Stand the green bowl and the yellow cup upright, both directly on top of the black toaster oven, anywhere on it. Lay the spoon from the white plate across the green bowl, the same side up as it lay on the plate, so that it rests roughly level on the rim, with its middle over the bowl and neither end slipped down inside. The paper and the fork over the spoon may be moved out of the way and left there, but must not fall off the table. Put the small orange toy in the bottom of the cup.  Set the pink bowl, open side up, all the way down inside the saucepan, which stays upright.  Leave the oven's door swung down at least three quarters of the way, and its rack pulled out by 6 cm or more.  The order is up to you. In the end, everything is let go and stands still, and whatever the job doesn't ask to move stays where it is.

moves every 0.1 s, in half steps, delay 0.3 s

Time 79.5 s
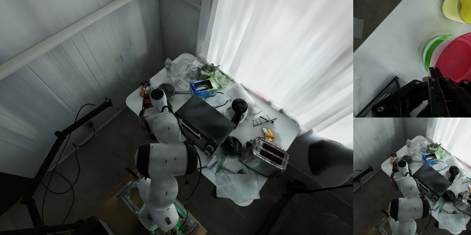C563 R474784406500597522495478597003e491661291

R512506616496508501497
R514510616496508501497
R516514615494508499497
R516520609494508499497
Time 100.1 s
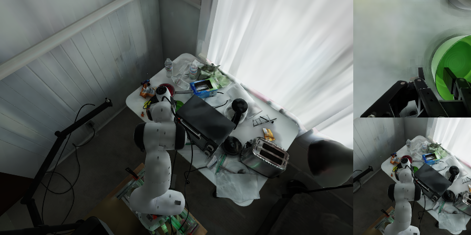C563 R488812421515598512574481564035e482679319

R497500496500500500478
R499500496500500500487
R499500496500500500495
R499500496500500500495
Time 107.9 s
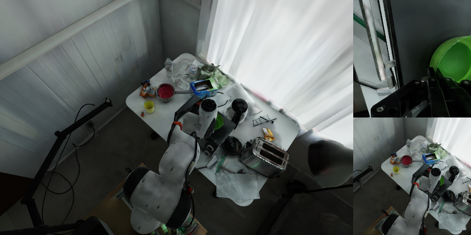C563 R547762367514598514574480564004e484654261

R498496502498500500521
R498492500500500500512
R498488500
R498488498
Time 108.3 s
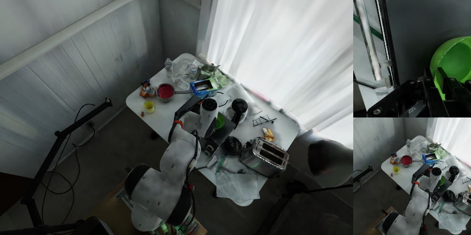C563 R548763367515598513574480564019e484654262

R495492497
R495494495
R494496493
R494496493
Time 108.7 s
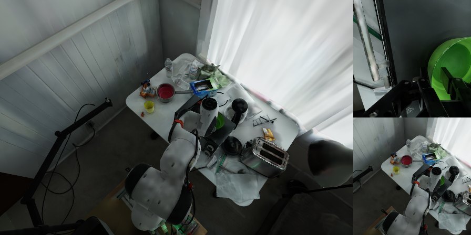C563 R549762368515598514574480564027e484654263

R495496495
R497498496
R497502496
R498504498
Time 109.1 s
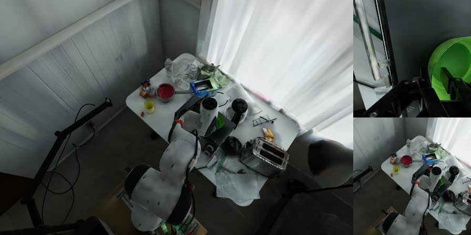C563 R548761368515598513574480564027e484654263

R498504498
R498504498
R498504498
hold
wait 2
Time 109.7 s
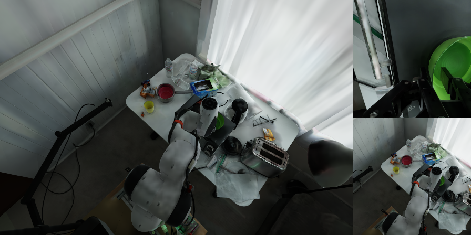C563 R548761368515598513574480564027e484654262

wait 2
R496472499
R491446496
R468434503500488500500
R449432510500478500500
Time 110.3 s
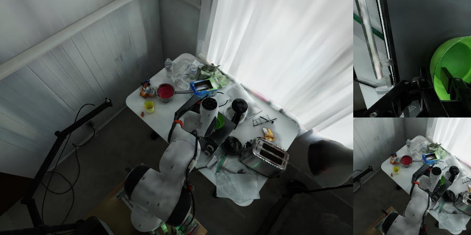C563 R548761367515598513574480564027e484654261

R431442522500466498500
R422454528500458498500
R417466531498454498500
R415472532498454498500
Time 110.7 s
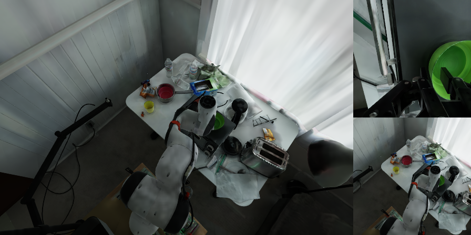C563 R543753368515598516570479568027e482654256

R413480532500452498500
R411484533500452500500
R408494531500450500500
R408502529502450500500
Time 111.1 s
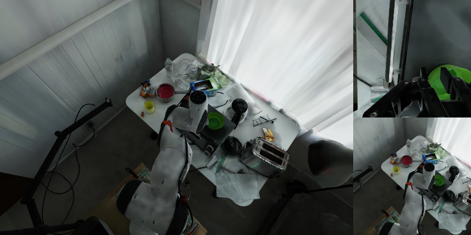C563 R531748373513597519553477581027e481654252

R408514529502448498500
R411524533504448497500
R415534536505450497500
R418542537507452496500
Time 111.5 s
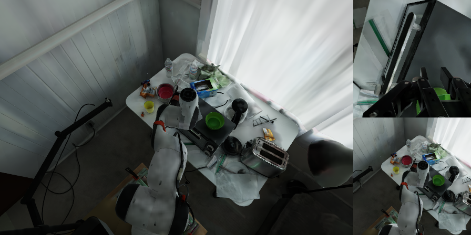C563 R518746378510597522531476592027e481654251

R422550537507452494506
R422554538507452494506
R423558540507454494506
R423558540507454494500
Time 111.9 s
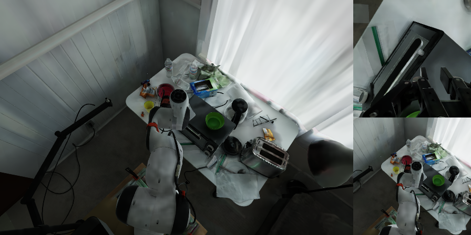C563 R507750381507597525510475596027e482654251

R425558542507454493500
R425558542507454493500
R425558542509454492500
R425560542509454492500
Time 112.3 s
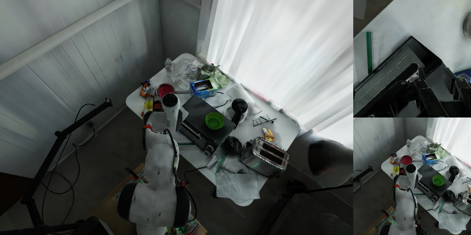C563 R494758385504595529484471595034e482654255

R425560542508454490506
R425562542508454490506
R425562544508456490506
R425564544508456488500
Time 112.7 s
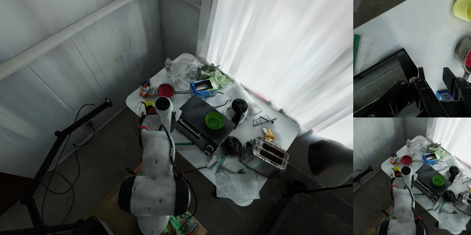C563 R483765389501594534462469587035e482654262

R425564544510456488500
R425564544510456488500
R428566546509454486500
R430566545509456486500
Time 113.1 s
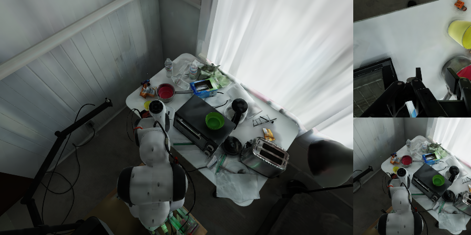C563 R473772393499593537445469577042e480654269

R428566549509456486500
R429564553511456483500
R428566556511456483500
R428568556513454483500
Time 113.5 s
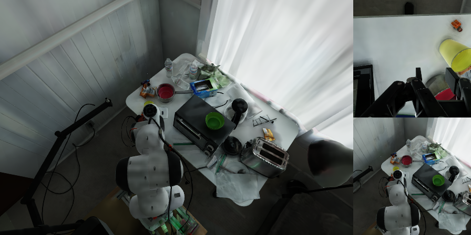C563 R461782397495591540426470560042e476656280

R428570558512454481500
R428572558512454481500
R434568556512458481500
R441562553511462483500
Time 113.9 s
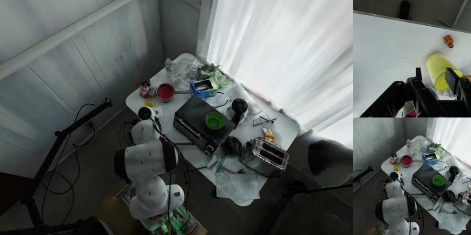C563 R450790401493590544413473541042e472660291

R453554549511468483500
R470538541510476488500
R475532538508480488500
R478528533508482490500
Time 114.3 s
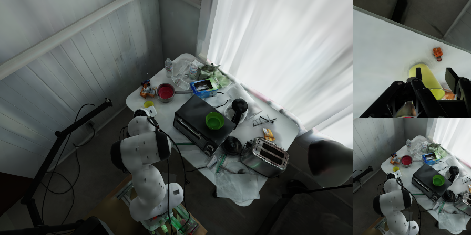C563 R440798405490588546405478523042e466665300

R480526533508482490500
R481524528506482491500
R481524528506484491500
R483522528507484493500
